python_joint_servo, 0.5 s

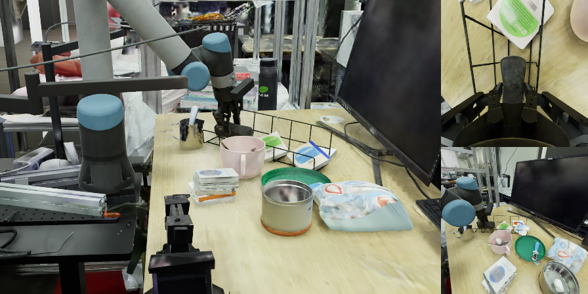R joints -180 -90 141 -154 -79 51, 399 181 73, 22 19 -96, -73 -62 -29, 43. Camera 27 -1256 586, 21 91 -37, 97 -23 0
arm.servo_j([-3.144, -1.578, 2.459, -2.679, -1.378, 0.890])
arm.gripper.move(0.043)

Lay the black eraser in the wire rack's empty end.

arm.servo_j([-3.137, -1.546, 2.461, -2.711, -1.381, 0.896])
arm.gripper.move(0.003)
